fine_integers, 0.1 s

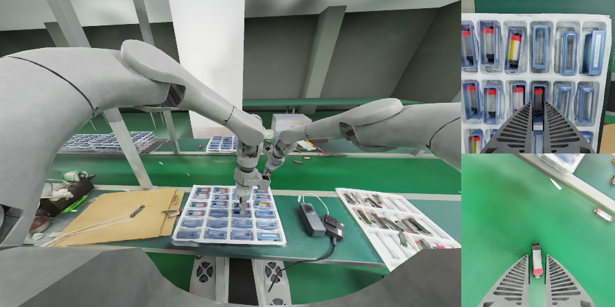R 479 -217 5, 47 2 -88, 45 -87 22, 30. L 154 -14 45, 0 6 -100, -100 2 0, 20. Base. Camera -236 24 577, 86 2 -50, 1 -100 -2
47943,-21725,471,28463,7679,7195,3025,15427,-1391,4498,-21752,22110,661,1954,0,0,0

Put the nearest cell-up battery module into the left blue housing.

47988,-21752,216,28464,7677,7201,3194,15368,-1001,6291,-21703,22143,676,2368,0,0,0
